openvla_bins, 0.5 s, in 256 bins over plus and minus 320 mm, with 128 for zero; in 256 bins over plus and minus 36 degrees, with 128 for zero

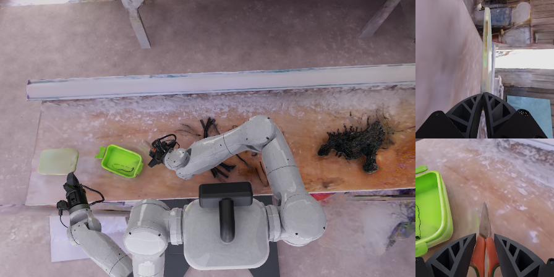R -231 49 1227, -57 -20 79, 66 -68 31, 23. L -567 149 1162, -44 -74 51, -13 -51 -85, 8. Camera 1239, -2 -31 -95

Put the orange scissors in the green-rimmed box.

81 140 113 75 82 94 0 128 128 128 128 128 128 0
